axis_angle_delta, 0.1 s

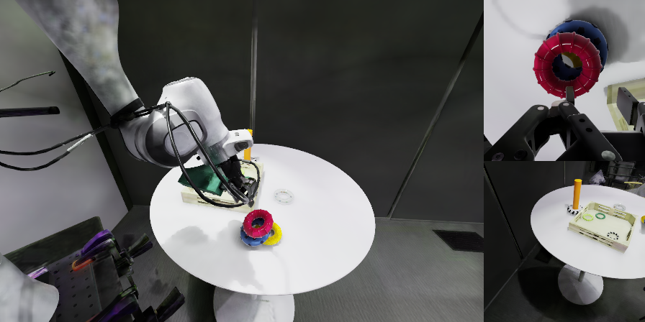R 492 -119 129, 31 -19 -93, -12 96 -24, 48. Camera 215 -397 477, 61 63 -48, 72 -70 0

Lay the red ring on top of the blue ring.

position: -1.2 0.4 0.1; rotation: 0.29 0.95 0.14 1.1; gripper: 4.8
